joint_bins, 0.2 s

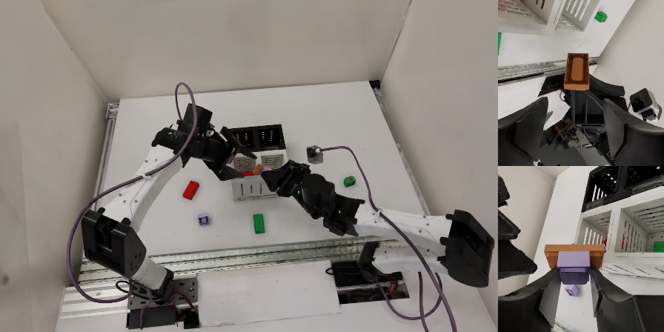R joints 54 63 32 17 27 52, 254 -36 210, 87 44 -20, 19 -69 -70, 31. L joints -28 88 83 -51 30 -70, 271 32 246, 20 -66 -72, 46 -59 67, 64. Camera -184 49 966, 53 -3 -85, -10 -100 -2

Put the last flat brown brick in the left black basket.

128 128 128 128 128 128 60 125 129 122 138 128 126 189
